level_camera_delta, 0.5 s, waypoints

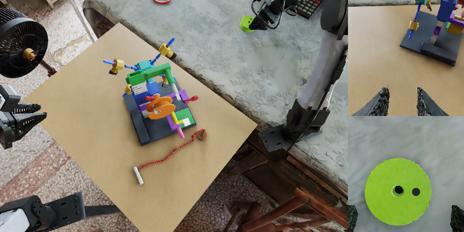R 314 666 673, -42 87 25, 52 1 85, 88. L -334 469 198, 57 61 55, 70 0 -72, 29. Camera 709, -2 93 37, 100 2 0

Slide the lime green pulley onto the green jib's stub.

R485515505501499501501 L500500500500500500501
